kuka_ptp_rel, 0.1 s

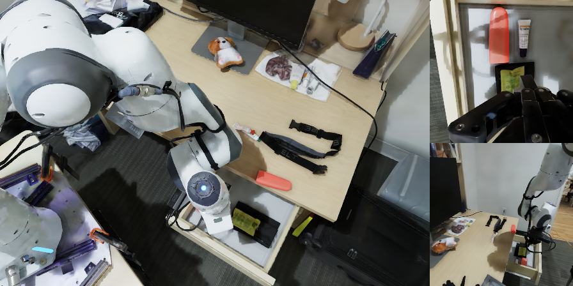R joints -10 42 -13 -127 87 164 -31, 423 -241 -27, 19 7 -98, 93 29 21, 0. Camera 231 -433 931, 30 34 -89, 74 -67 0

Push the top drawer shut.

PTP_REL {A1 -2.90, A2 1.09, A3 -1.00, A4 0.88, A5 1.12, A6 -3.14, A7 -4.09}
GRIP(0.3)
